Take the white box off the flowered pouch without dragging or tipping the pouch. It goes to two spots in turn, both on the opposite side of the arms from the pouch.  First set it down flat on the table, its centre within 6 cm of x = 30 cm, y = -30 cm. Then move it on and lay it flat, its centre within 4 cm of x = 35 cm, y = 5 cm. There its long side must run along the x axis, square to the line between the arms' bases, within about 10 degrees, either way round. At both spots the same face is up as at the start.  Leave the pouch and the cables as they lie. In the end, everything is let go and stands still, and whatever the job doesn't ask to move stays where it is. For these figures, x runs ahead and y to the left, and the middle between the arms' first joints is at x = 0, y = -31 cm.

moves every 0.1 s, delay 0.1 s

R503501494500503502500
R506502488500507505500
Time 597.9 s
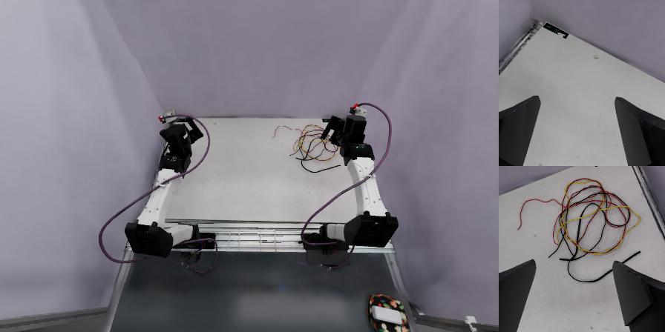C558 R588667397516547587594521472085 L425659400473521594591473532084

R515505471501516511500
R522505455503525517500
R533504438505535522500
R539503430506542525500
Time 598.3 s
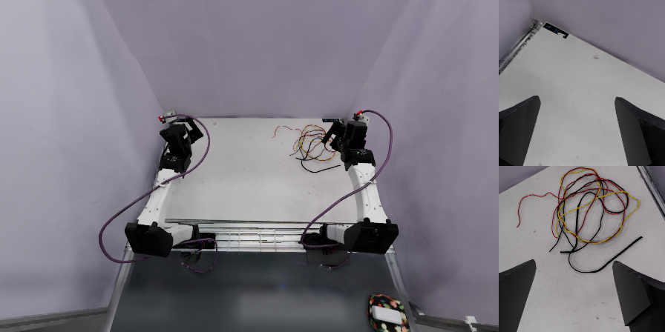C558 R591670387522549584585532459085 L425659400473521594591473532084

R540508427506546527500
R539515427505547528500
R537521427504548529500
R536523426504549528500
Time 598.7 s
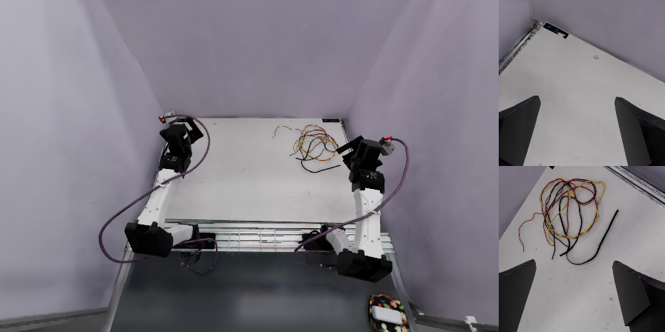C558 R602671365544551574551554433085 L425659400473521594591473532084

R532524426504549527500
R529525426504549526500
R525526428504548525500
R521526429504548525500
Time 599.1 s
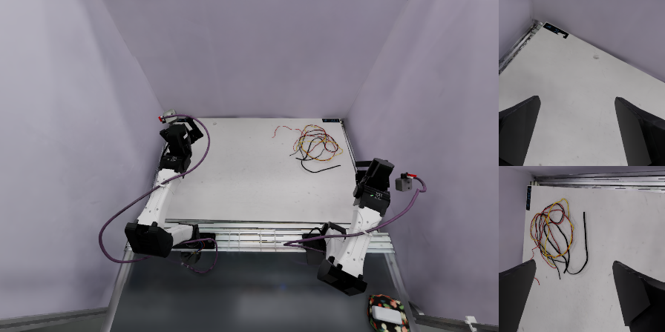C558 R612674343562558552501566425085 L425659400473521594591473532084

R514527434504546524500
R509527437504545524500
R504526441505544523500
R502525442505544522500
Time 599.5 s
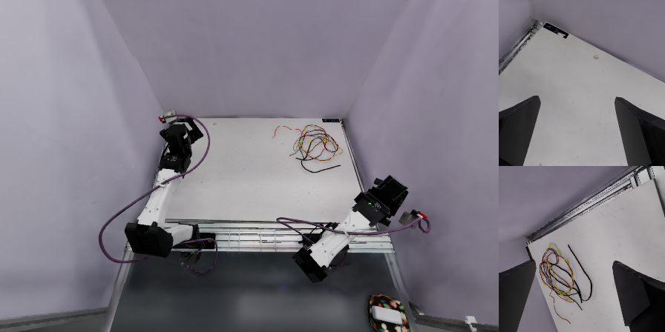C558 R619680322569570522452565441085 L425659400473521594591473532084

R499523444506543520500
R498522446506543519500
R498522447506542519500
R498522448507542520500
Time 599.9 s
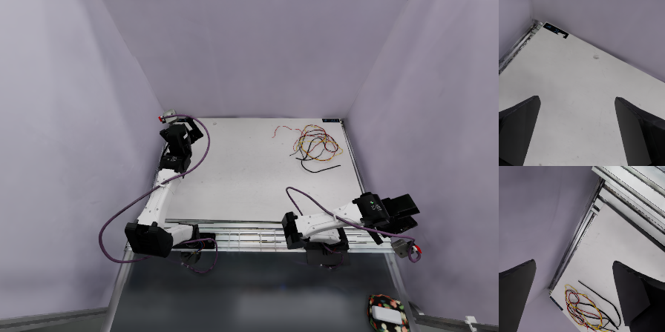C558 R620686304560580493421557477085 L425659400473521594591473532084

R498521446508542519500
R497520445509542518500
R496518444509542516500
R496516443510543515500
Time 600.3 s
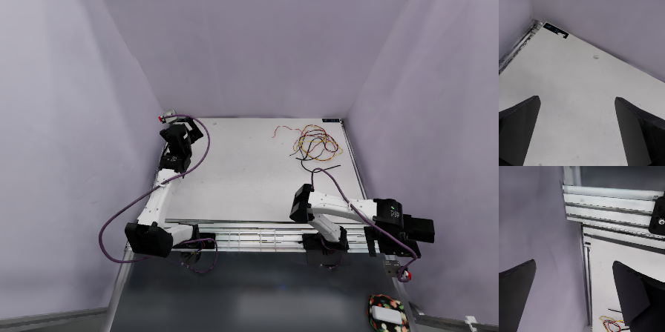C558 R620693285536591478411540521085 L425659400473521594591473532084

R496514440510544513500
R496513437509545513500
R494514433508546512500
R494515431506547513500
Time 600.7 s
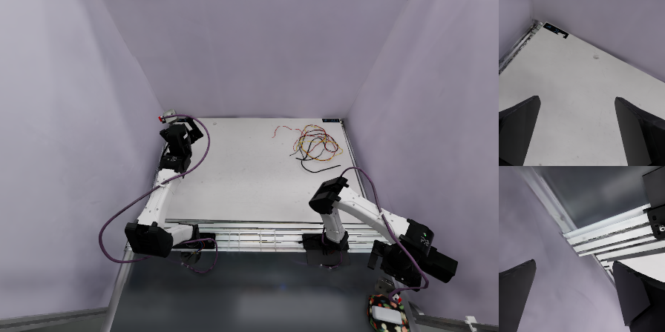C558 R620700267510598482425520563085 L425659400473521594591473532084

R493517429505548512500
R493518429505549513500
R493522433505547512500
R493525438505545512500
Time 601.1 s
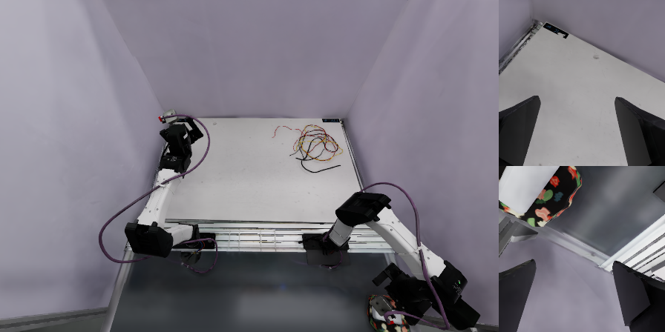C558 R620707246492599491459505591085 L425659400473521594591473532084

R494522455504535509500
R496517469502525506500
R495508485500515505500
R493500493499509504500
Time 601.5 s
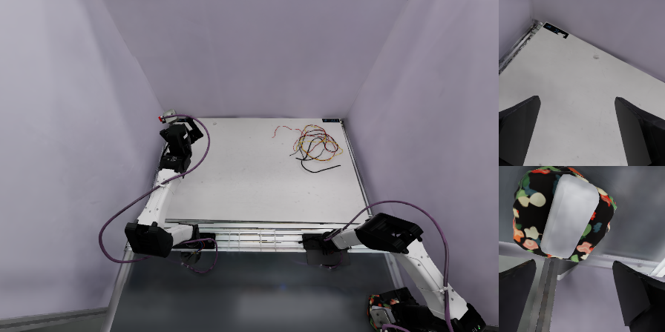C558 R621715234486599499484499599085 L425659400473521594591473532084

R493496496499506504500
R492496498500504504500
R492497498500503504500
R491498499500503504500
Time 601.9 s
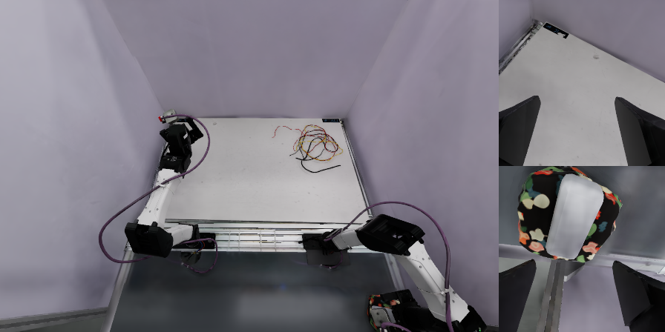C558 R621715233486599498487501599085 L425659400473521594591473532084

R491498500501502504500
R492499502501502504500
R494499503501501503500
R497500503
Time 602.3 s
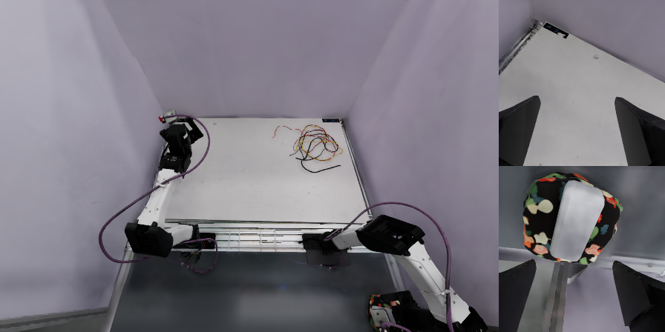C558 R620714232483599498490500599085 L425659400473521594591473532084

R499501502
hold
hold
hold
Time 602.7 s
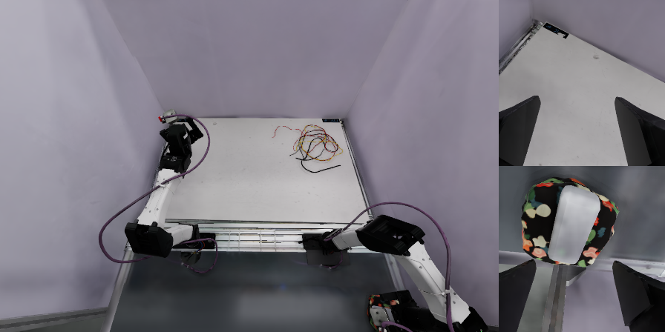C558 R619714233482598499490500600085 L425659400473521594591473532084

R499501500500500501500
R497502499500500503500
R494510497500500505500
R492518496500501507500
R493524496499501506500
R494529497499501505500
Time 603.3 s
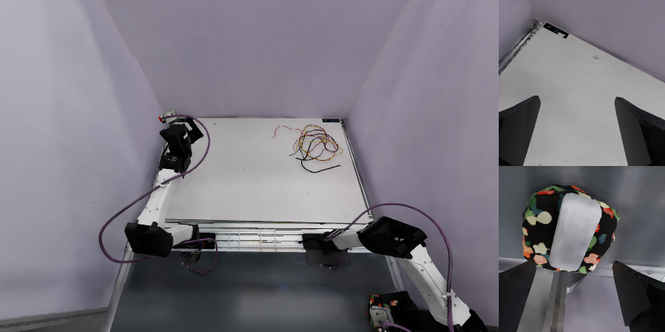C558 R617717232477597499491499600085 L425659400473522594591473532084

R497527498499500503500
R499522497
R501516497498500500486
R501512498498500500486
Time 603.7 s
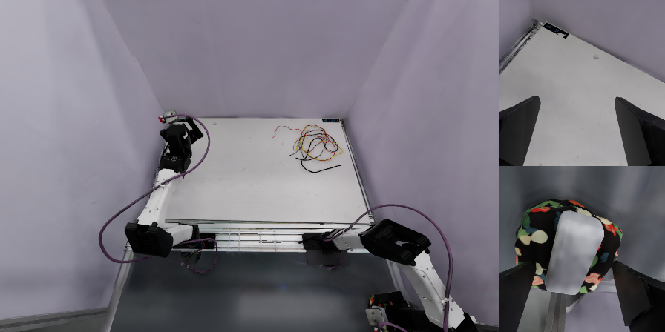C558 R616723232474597500491498600082 L425659400473522594591473532084

R501509499498500500460
R500507499499500500460
R500506500499500500460
R500505501500500500473
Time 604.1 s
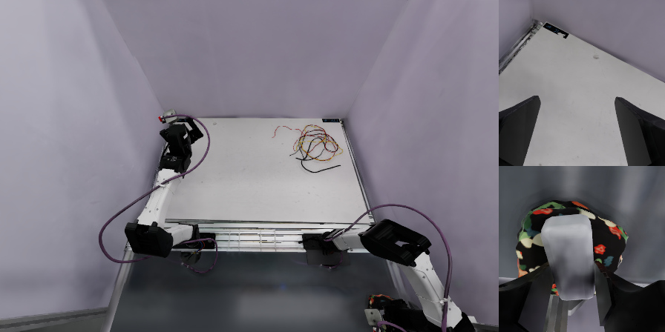C558 R616724231475597499492499600042 L425659400473522594591473532084

R500505501500499500474
R499504501500500500474
R499503501
R500502501
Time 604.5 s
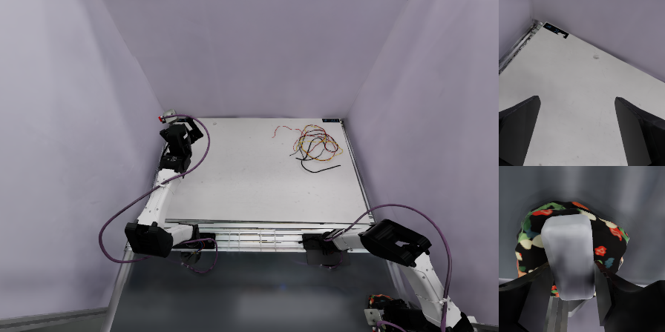C558 R616725231475597498492500600042 L425659400473522594591473532084

R500501501
R499500501
R499494501
R499489501
R497476505
R495464508
R494460511
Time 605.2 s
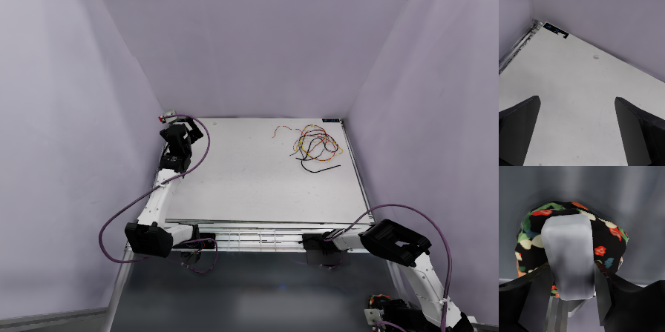C558 R616724232474596500492498600042 L425659400473522594591473532084

R494459510
R495467508
R497476505
R499481502
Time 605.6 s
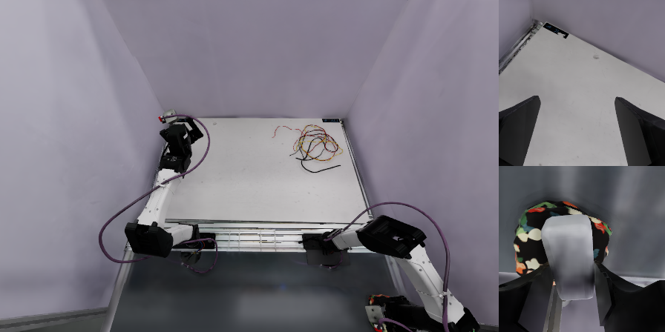C558 R614718235473596500492497600042 L425659400473522594591473532084

R501483500
R501483499497500499490
R501483498497500498490
R501485498497500498490
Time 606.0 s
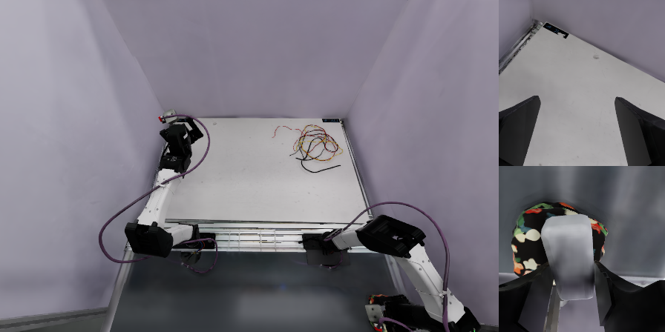C558 R614717235473596500492497600042 L425659400473522594591473532084

R500489499
R500495500
hold
hold
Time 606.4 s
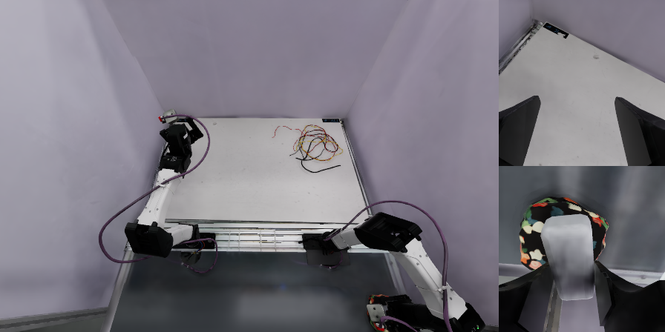C558 R614713235475597498492500600042 L425659400473522594591473532084

R501502499
R501502499
R501502499
R501502499
R501502499
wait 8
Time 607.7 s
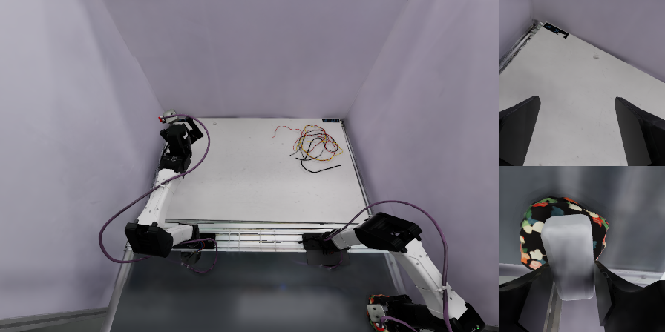C558 R614714235475597498492500600042 L425659400473522594591473532084

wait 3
R500498508500496500490
R500497515500493499490
R501493537501483497490
R501489558501473496490
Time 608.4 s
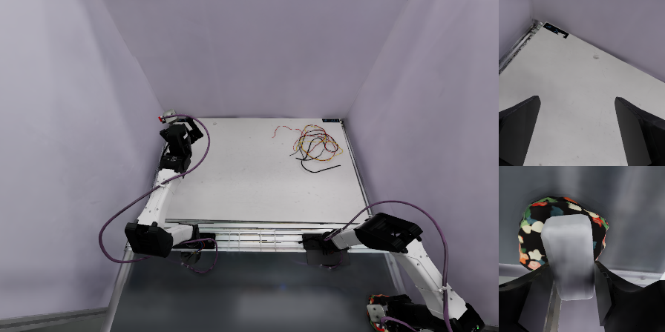C558 R614714237475597498488499599042 L425659400473522594591473532084

R504484578501463494490
R506482587501457493490
R506485593504453494490
R505489596506452497490
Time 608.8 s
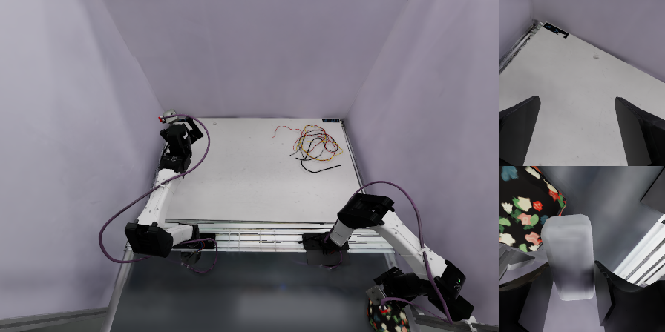C558 R618708260484598485450505586042 L425659400473522594591473532084

R501493594507452499490
R498495593507453500490
R491497588507454502490
R487498585506456502490
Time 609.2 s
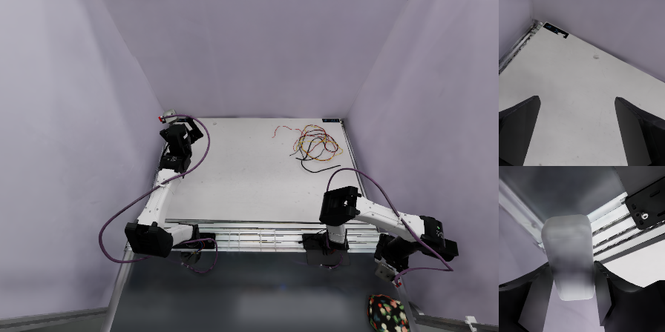C558 R621705288497598481412506547042 L425659400473522594591473532084

R480501578505458503490
R475502573504459504490
R466503565503460504490
R461504560502460505490
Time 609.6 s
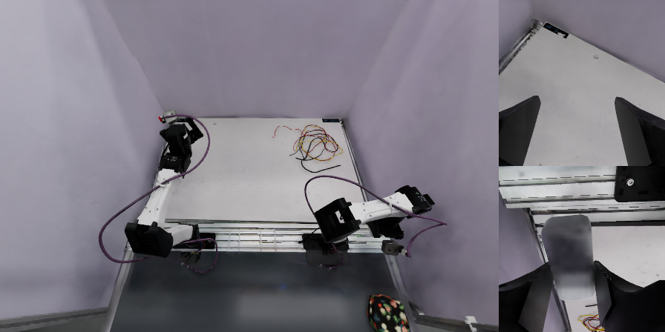C558 R617704312506598483400505496042 L425659400473522594591473532084

R454505553501460505490
R449506547500460505490
R444507542499460505490
R441508538498460505490
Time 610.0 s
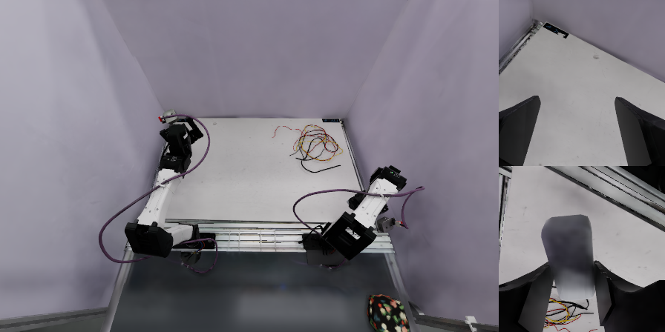C558 R604704330513598487415504448042 L425659400473522594591473532084

R439508534498460505490
R438508532498461504490
R436507533500460504490
R435505535501460503490
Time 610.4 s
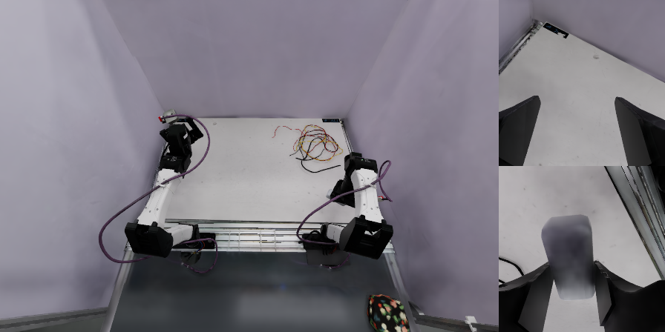C558 R585707340516598489449498414042 L425659400473522594591473532084

R432504537502459503490
R430504536502458503490
R428506534502456503490
R428507532502455502490
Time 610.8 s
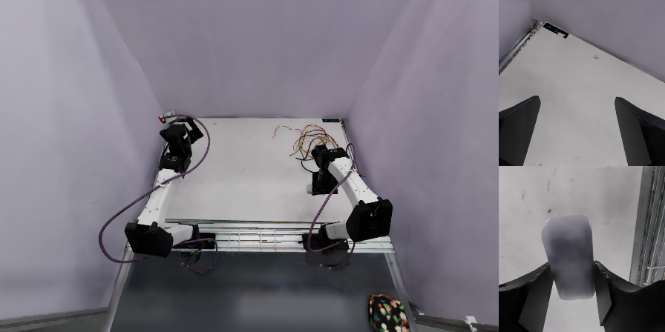C558 R564709351519598496492497400042 L425659400473522594591473532084

R427507530503453502490
R427508530503452501490
R427509529504451500490
R428510529505451499490
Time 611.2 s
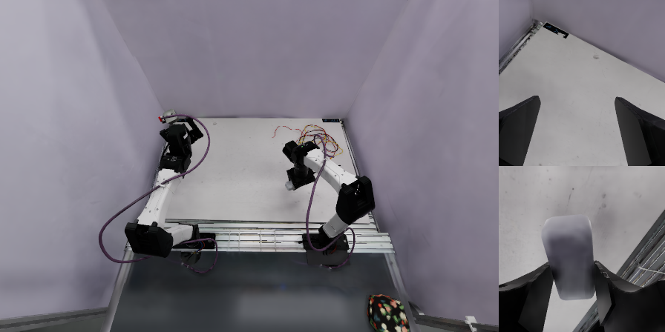C558 R541713359518598505539497408042 L425659400473522594591473532084

R430514528505450499490
R431515527505449499490
R433520526505448499490
R433523526506448499490
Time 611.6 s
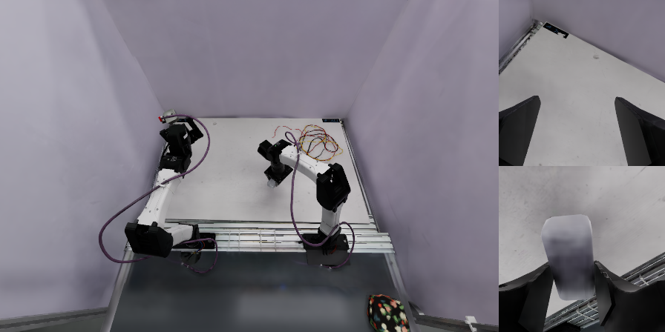C558 R519719367515598514577498436042 L425659400473522594591473532084

R440526523506451500490
R447527521506454500490
R465528516506464500490
R478528512505474501490
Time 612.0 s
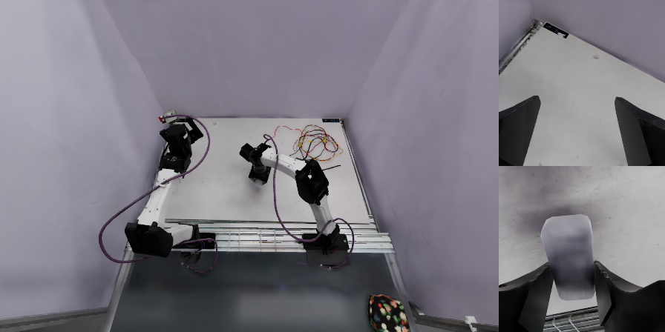C558 R504730372508598520597497475042 L425659400473522594591473532084

R488523509504484502490
R493520506503490502490
R495517503502494501490
R496513502502496501490
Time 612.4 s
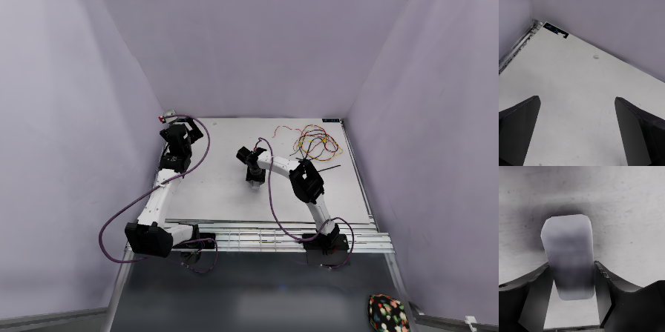C558 R502736373505597523599498486042 L425659400473522594591473532084

R496508502502498501540
R497505501502498501540
R497504501502498501540
R498504500501498501506
